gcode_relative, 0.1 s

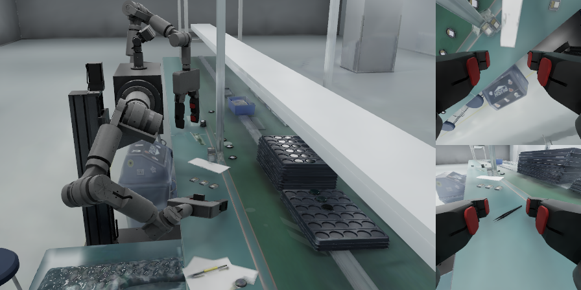R 275 -193 41, 38 85 -37, 91 -41 0, 106. L 223 402 216, -1 0 -100, -70 -71 1, 106. Camera 94 -1768 879, 13 93 -34, 99 -13 0

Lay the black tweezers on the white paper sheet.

T1 G91 G1 X0.4 Y1.2 Z-0.3
T2 G91 G1 X0.0 Y0.0 Z0.0 A0.0 B0.0 C0.0 S105.8
